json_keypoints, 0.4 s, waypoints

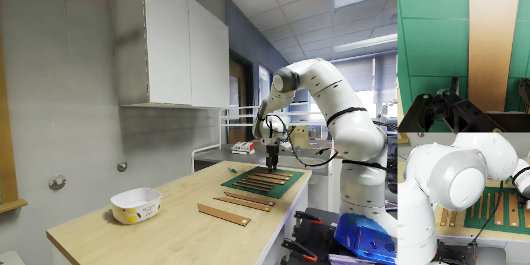R 402 -434 17, 0 0 -100, 6 100 0, 74. Camera 49 797 362, 60 -80 -7, -80 -60 -4
{"arm": {"points": [401.8, -434.8, 137.3, 399.1, -481.3, 17.1, 404.8, -387.2, 17.5]}}

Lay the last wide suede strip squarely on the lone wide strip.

{"arm": {"points": [402.1, -410.7, 181.3, 399.4, -457.7, 61.2, 405.1, -363.2, 61.4]}}
